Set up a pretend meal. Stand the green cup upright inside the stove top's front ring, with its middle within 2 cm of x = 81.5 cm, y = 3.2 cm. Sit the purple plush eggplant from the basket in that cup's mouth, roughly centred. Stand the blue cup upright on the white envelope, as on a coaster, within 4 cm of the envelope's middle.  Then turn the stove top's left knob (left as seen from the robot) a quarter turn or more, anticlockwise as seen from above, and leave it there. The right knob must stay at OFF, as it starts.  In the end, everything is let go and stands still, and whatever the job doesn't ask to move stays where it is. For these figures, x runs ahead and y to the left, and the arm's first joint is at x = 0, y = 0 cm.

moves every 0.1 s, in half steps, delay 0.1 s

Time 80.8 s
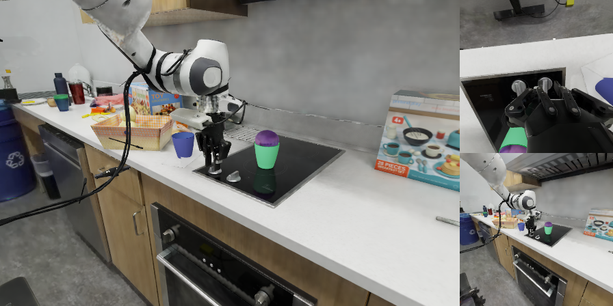C522 R486583431498600501432498574037e433472333

R507502499
R504502500
hold
hold
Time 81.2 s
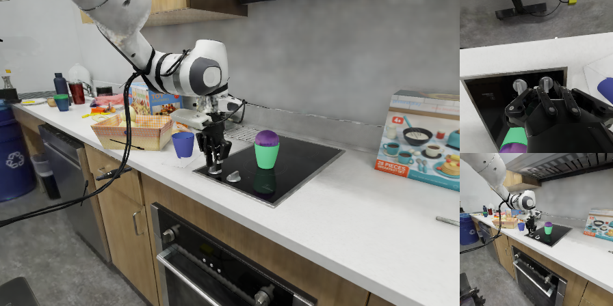C522 R486583431500600500432500573037e432473333

hold
hold
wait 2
R500498500499500502463
R500498500499500502463
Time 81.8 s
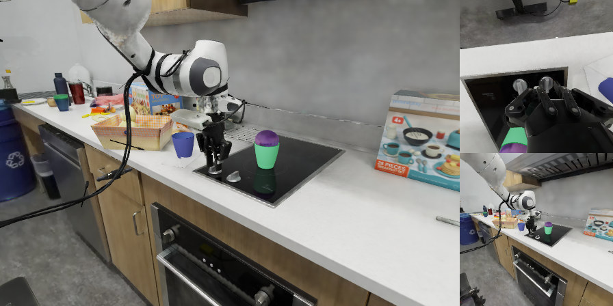C522 R487584431500600500432500573035e432473333

R500498500499500502465
R500498500499500502476
R500500500499500502485
R497500501499500502490
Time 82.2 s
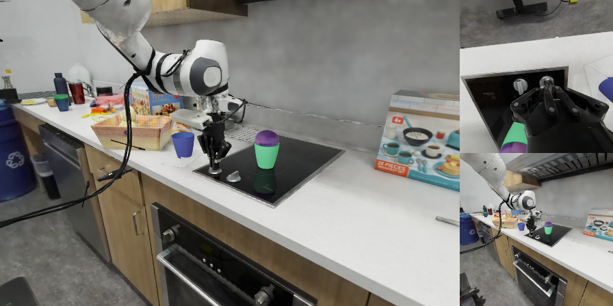C522 R487583431500600500432500573009e432473333

R497500501499500502490
R497500501499500502490
hold
hold
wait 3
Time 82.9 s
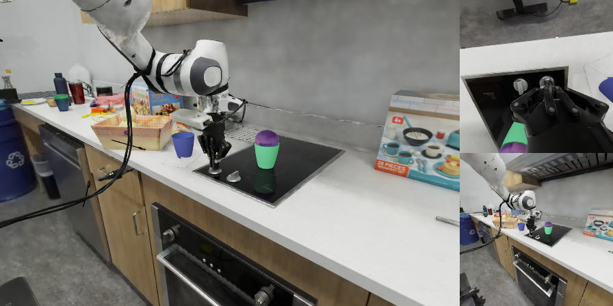C522 R487583431500600499432500573009e432473333

hold
hold
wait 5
R497500501502474501490
R497500501502448501490
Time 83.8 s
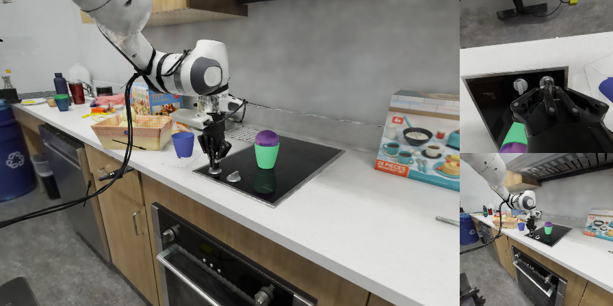C522 R487583431500600499431500572009e433473333

R497500501502410501491
R497500501500384500491
R497500501501366498491
R496500503501358498491
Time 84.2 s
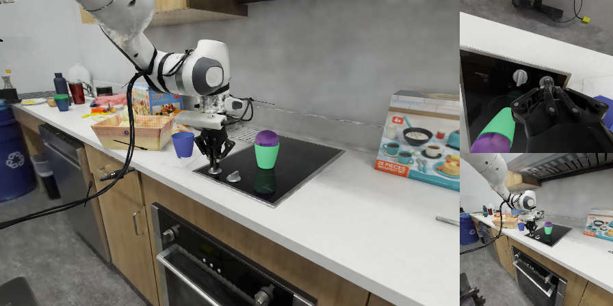C522 R487583430499600500405499530009e435473332

R496500503500356500491
R496500503500354500491
R495500502500354500491
R495500502500352500491
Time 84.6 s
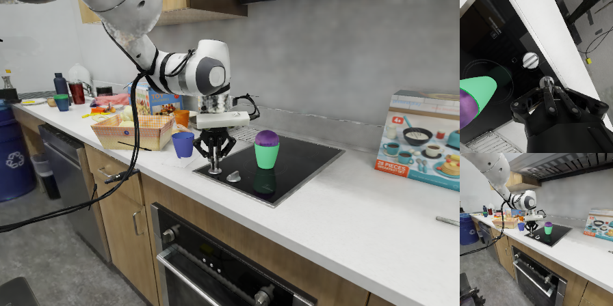C522 R487583431499600500409499460009e438474330

R493500501500370500491
R493500501500386500491
R493500501500424500491
R493500501500454500491
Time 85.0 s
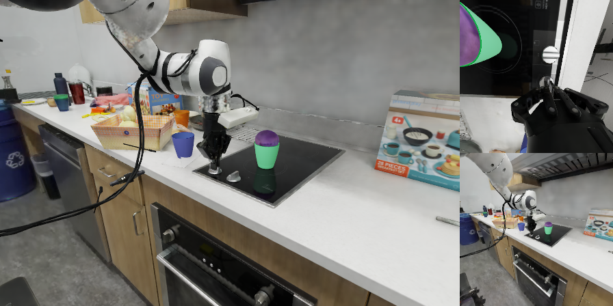C522 R488583431499600500445500416009e441475329

R491500500501476498491
R491500500499486497491
R491500500499490497491
R491500500499490497491
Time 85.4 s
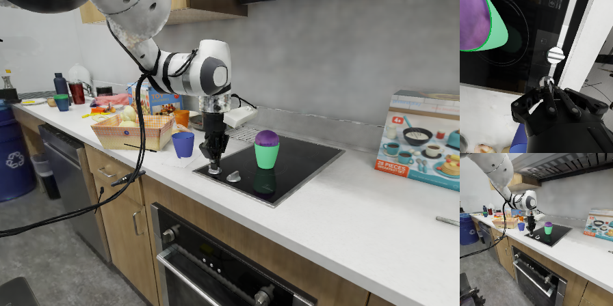C522 R488583431499600500452500412009e442475329

R491500500500492500491
R491500500
R491500500
R491500500
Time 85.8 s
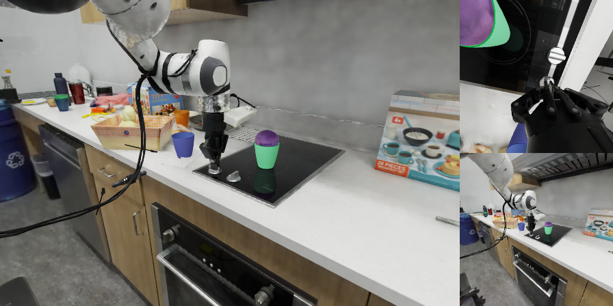C522 R488583431500600500454500411009e442475329

R491500500
R491498500500500500526
R491498500500500500526
R491498500500500500526
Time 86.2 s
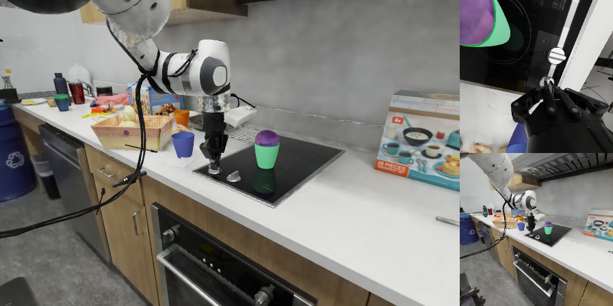C522 R486583432499600500455500411018e442475329

R501500494500502500516
R511482488498504499509
R514464487
R508440484499504497507
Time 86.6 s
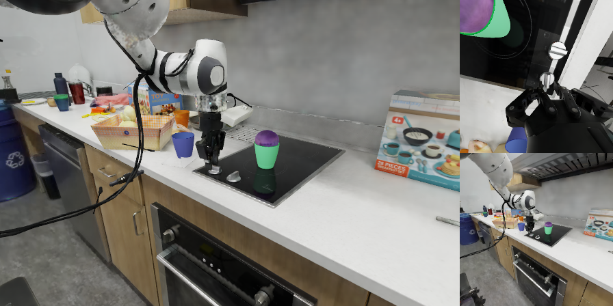C522 R485583432499600500456500410037e441474328

R502420483499504497505
R493410478500502500521
R484408471500502500517
R476414465499502502531
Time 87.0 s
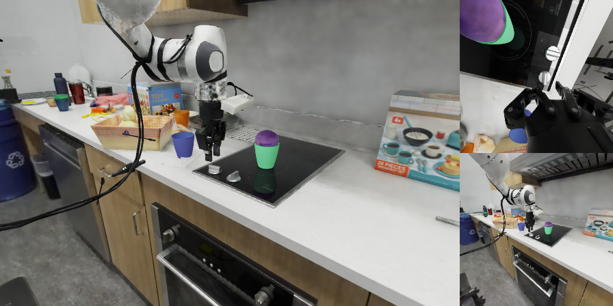C522 R486572431501600500455500411054e439470326

R470420455499502502522
R470430455501502503526
R471436453501502503516
R479456462501500503512
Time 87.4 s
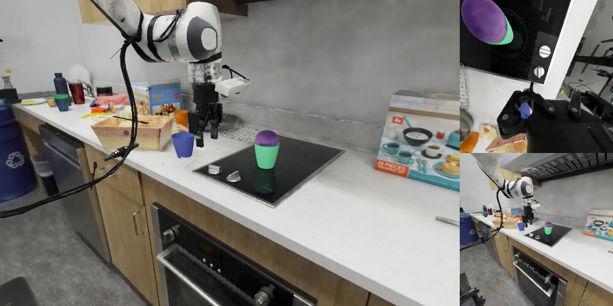C522 R482562427500600500454500411081e435465321

R488474471499500502506
R493488478
R497496485
R498496487
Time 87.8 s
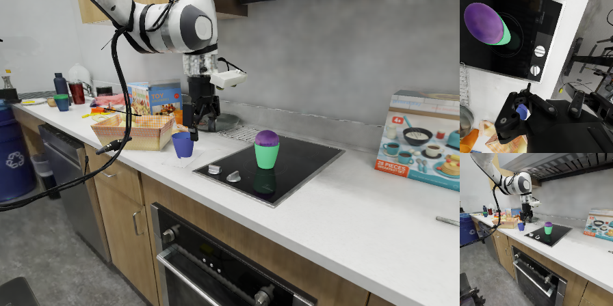C522 R480559424501600499454500411088e433462319

R498494490
R499492493
R500492496
R499494497
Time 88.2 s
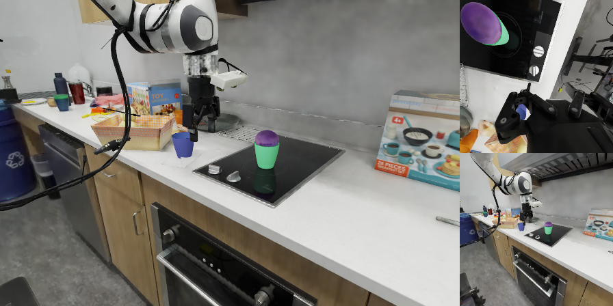C522 R480559424500600500454500411088e433461318

hold
hold
hold
hold
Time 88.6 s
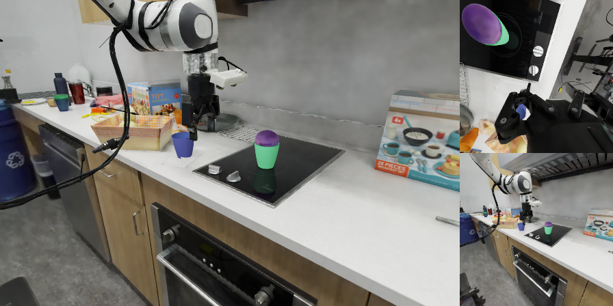C522 R480558423500600500454500411088e432461318

hold
hold
hold
hold
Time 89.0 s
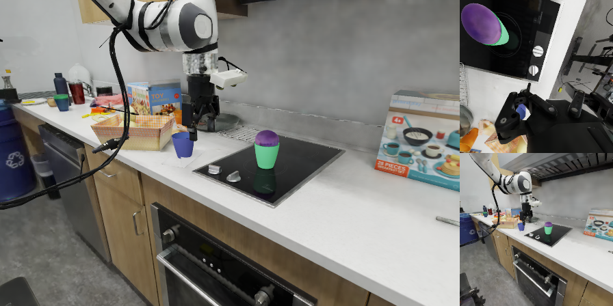C522 R480558423500600500454500411088e432461318

hold
hold
hold
hold
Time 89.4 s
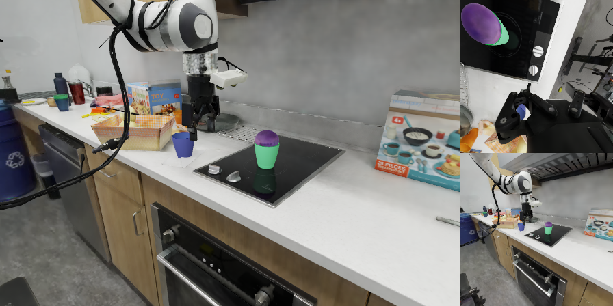C522 R480558423500600500454500411088e432461318

hold
hold
hold
hold
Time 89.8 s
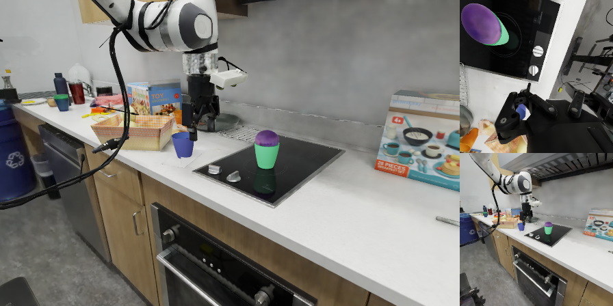C522 R480558423500600500454500411088e432461318

done
